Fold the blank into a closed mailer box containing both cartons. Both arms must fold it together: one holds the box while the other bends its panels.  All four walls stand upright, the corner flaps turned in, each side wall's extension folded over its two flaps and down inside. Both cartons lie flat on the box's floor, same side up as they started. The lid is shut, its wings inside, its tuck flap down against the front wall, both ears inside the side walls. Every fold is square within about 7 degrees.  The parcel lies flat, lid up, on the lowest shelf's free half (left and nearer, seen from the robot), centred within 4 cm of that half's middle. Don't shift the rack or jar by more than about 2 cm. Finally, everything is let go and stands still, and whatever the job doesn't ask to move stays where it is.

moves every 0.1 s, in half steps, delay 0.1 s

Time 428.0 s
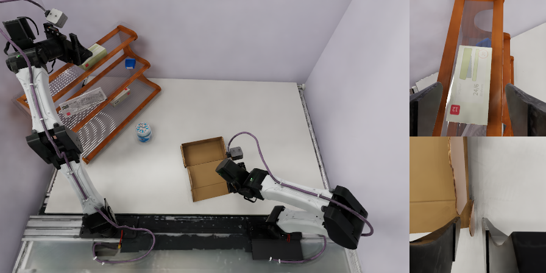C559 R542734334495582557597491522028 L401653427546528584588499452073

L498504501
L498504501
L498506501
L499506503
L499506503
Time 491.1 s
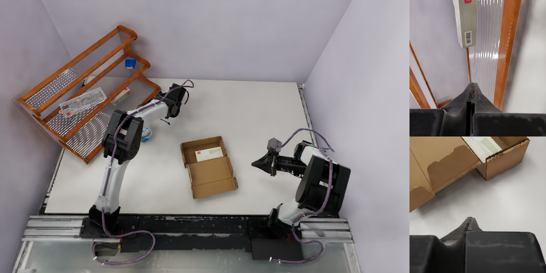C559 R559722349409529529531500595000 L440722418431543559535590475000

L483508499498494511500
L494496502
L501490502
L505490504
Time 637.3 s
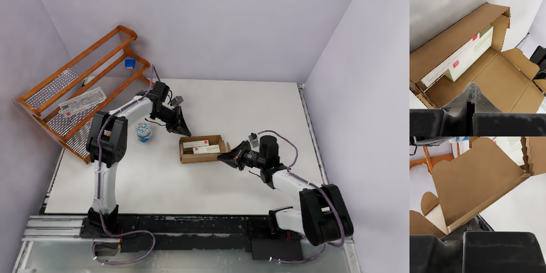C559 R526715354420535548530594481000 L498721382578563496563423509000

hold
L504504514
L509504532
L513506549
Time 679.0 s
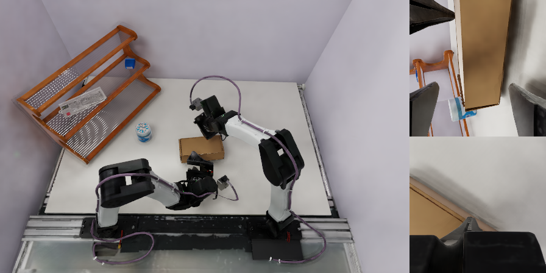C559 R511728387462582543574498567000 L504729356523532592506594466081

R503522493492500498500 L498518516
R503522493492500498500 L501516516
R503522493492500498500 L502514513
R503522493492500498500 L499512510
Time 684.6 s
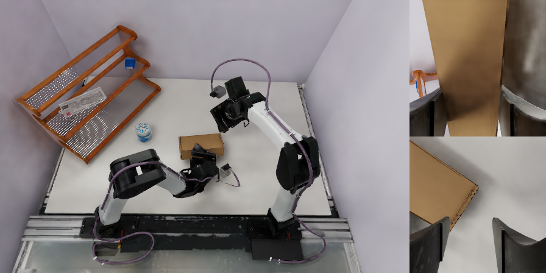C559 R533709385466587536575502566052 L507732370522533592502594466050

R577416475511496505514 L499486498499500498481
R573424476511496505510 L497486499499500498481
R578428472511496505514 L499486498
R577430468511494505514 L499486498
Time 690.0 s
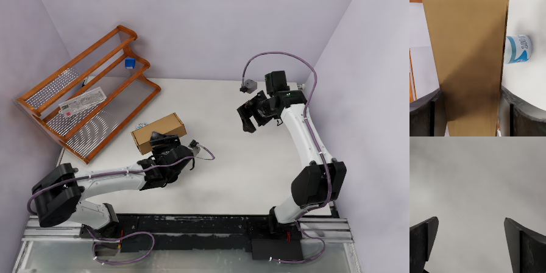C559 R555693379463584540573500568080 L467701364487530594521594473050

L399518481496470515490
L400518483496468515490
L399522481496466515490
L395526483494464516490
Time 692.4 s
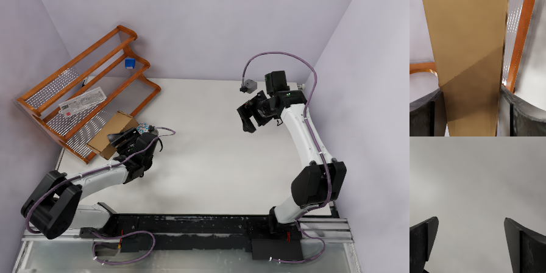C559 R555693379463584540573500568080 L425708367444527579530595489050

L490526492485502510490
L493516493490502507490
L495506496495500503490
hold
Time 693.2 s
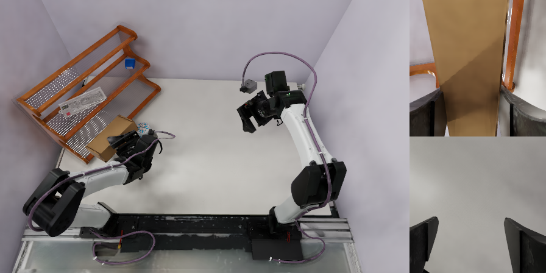C559 R555693379463584540573500568080 L424712366444530577525595482050

hold
hold
hold
L481506518
L459516532
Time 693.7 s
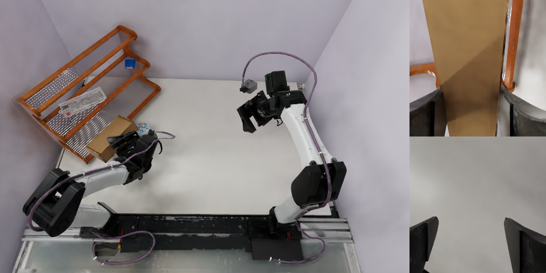C559 R555693379463584540573500568080 L424712366444530577525595481050

L442524546
L439530553
L448522559505510497490
L452516565509514496490
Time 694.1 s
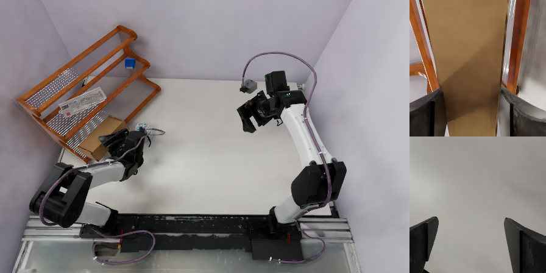C559 R555693379463584540573500568080 L412717370439532572525595479050

L455508566511514495490
L458508566512516497490
L462502561512514497490
L467496563515514497490
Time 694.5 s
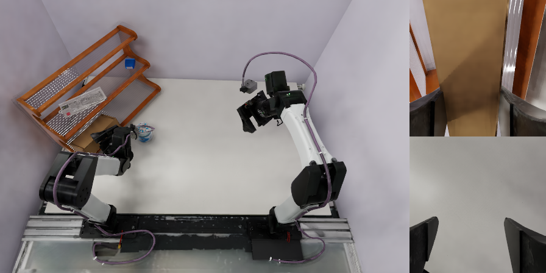C559 R555693379463584540573500568080 L402723376439535571526594477050

L484486552516514499490
L485482550516512499490
L489482548513512498490
L486484548513510498490
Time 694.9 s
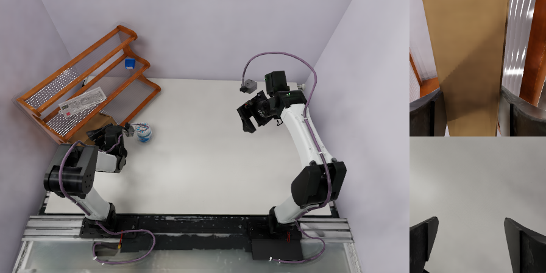C559 R555693379463584540573500568080 L396725380440534573526594478050

L490484543513510498490
L495486537512510499490
L498488533512510499490
L499490532509510499490
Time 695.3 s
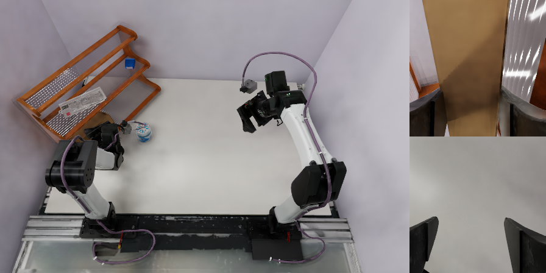C559 R555693379463584540573500568080 L393725383440533573527594479050

L497492531509508499490
L497494531509508499490
L497496528507508500490
L499494524507508500490
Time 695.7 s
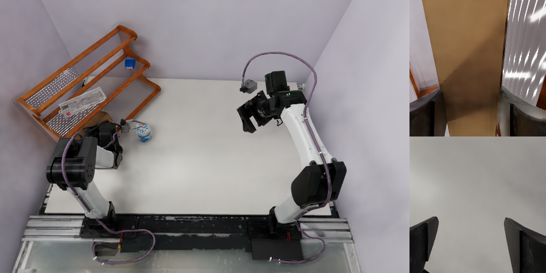C559 R555693379463584540573500568080 L391726384440532574527594480050

L504494521506508498490
L508492519504508499490
L508492519504508499490
L508492519504508499490
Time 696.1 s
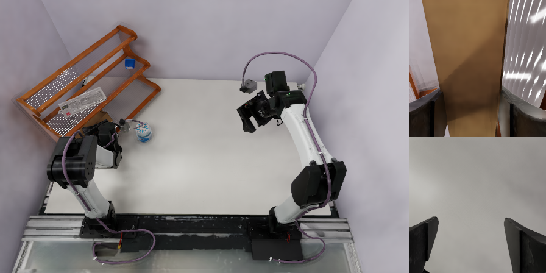C559 R555693379463584540573500568080 L391726385441532574527594481050

L508492519504508499490
L508494516504508499490
L506494513504506499490
L506494508504506499490
L504494507
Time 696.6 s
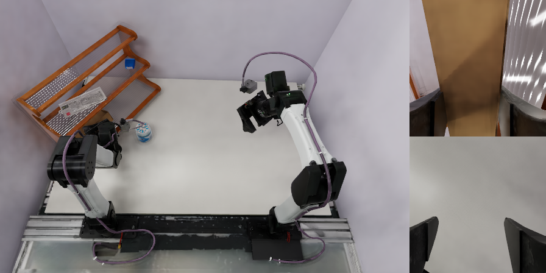C559 R555693379463584540573500568080 L391726387443532575526594480050

L502494503
L498494501
L497494499
L496494498
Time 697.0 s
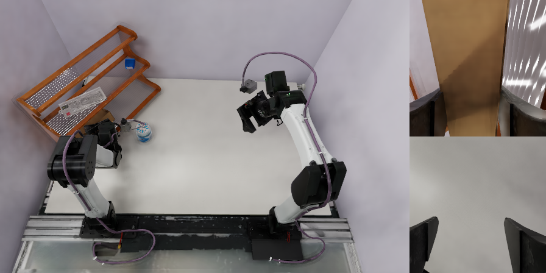C559 R555693379463584540573500568080 L392726388445532577526594480050

L496494498
L496496498
L498496497
hold
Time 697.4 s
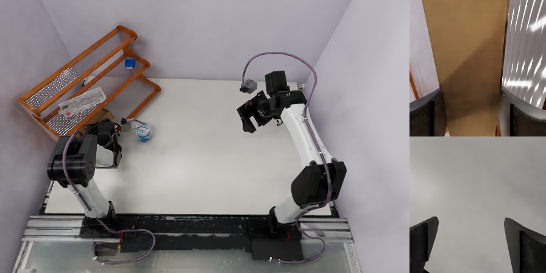C559 R555693379463584540573500568080 L392725388445531577526595481050

hold
hold
hold
hold
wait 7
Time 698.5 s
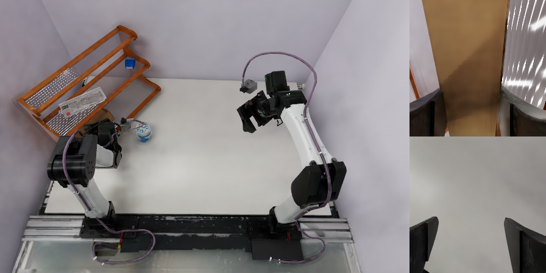C559 R555693379463584540573500568080 L392725388444531577526595481050

hold
L499500498500500500508
hold
hold
hold
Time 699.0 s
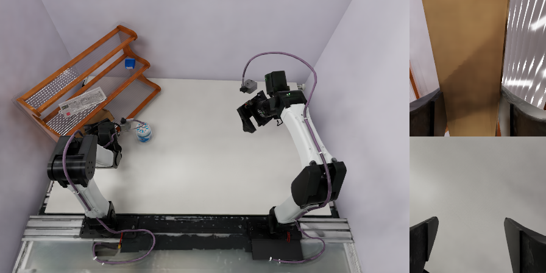C559 R555693379463584540573500568080 L392725388444531577526595481050

hold
L500500500500500500514
L500500500500500500513
L501500502500500500510
hold
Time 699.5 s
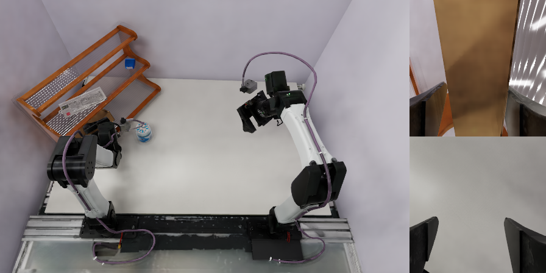C559 R555693379463584540573500568080 L392725388444530577526595482063

L503504501
hold
L508502490
L516502480
L522500471
L524500467
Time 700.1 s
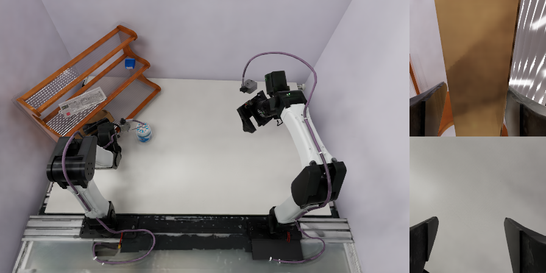C559 R555693379463584540573500568080 L392725386443530577526595482063

L528502467
L528504467
L526508463
L526508463
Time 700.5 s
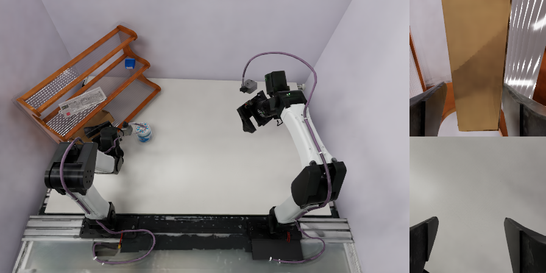C559 R555693379463584540573500568080 L395723382444529578525595483063

L531502456
L535494448493498497500
L526498456493498497500
L523506456489498498500
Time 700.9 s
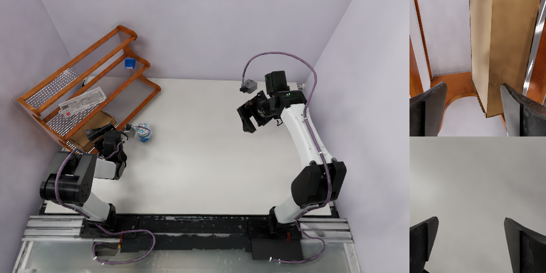C559 R555693379463584540573500568080 L400718377444525579525596487063

L521522455484496498500
L525528450480498499500
L521526462483500499500
L513526465483498499500
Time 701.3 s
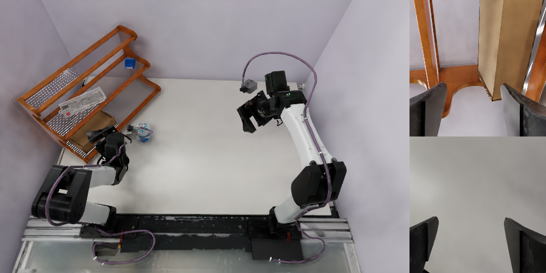C559 R555693379463584540574500568080 L403714372444524579526596489063

L510530467481498501500
L512530468481498501500
L513526470483500499500
L512526471484500501500
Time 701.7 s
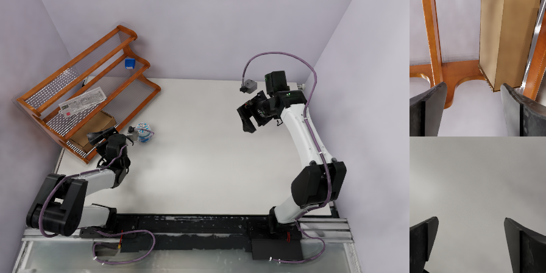C559 R555693379463584540574500568080 L405713370444525579526596489063

L512528471484500501500
L512528471484500501500
L508530476484500501500
L504532481484498501500
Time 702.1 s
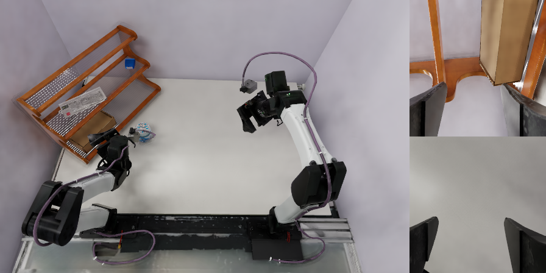C559 R555693379463584540574500568080 L407712367444525579526596489063

L502534484484498501500
L503534486484500501500
L504532488484500501500
L505532489485502503500
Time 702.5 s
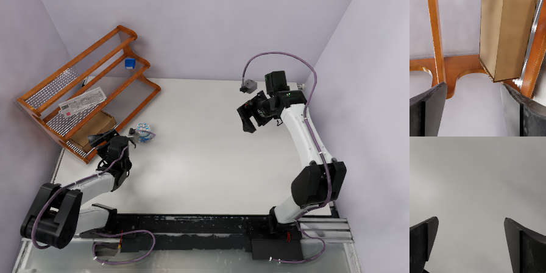C559 R555693379463584540574500568080 L406712367443526578527596488063

L503528491487502502500
L503522493489500502500
L499514496494500502500
L502506499
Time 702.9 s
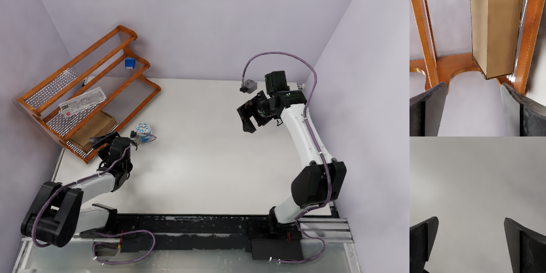C559 R555693379463584540574500568080 L407716365443530577526595482063

hold
hold
hold
hold
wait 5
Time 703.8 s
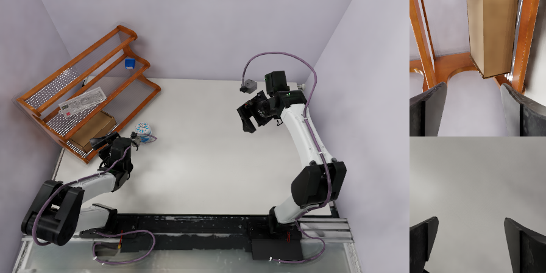C559 R555693379463584540574500568080 L407716365443530577526595482063

hold
hold
hold
hold
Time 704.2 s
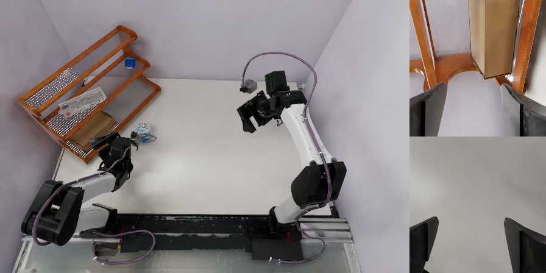C559 R555693379463584540574500568080 L407716365443530577526595482063

hold
hold
hold
hold
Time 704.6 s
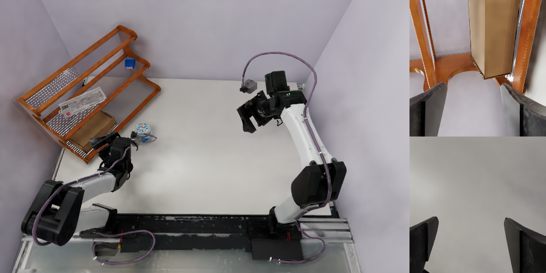C559 R555693379463584540574500568080 L407716365443530577526595482063

hold
hold
hold
hold
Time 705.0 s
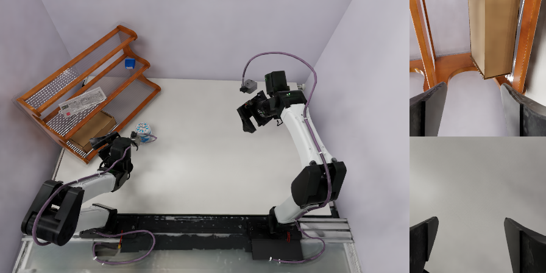C559 R555693379463584540574500568080 L407716365443530577526595482063

hold
hold
hold
hold
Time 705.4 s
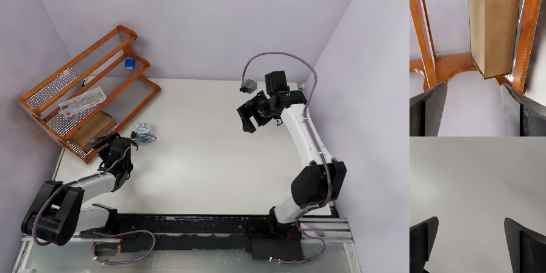C559 R555693379463584540574500568080 L407716365443530577526595482063

done
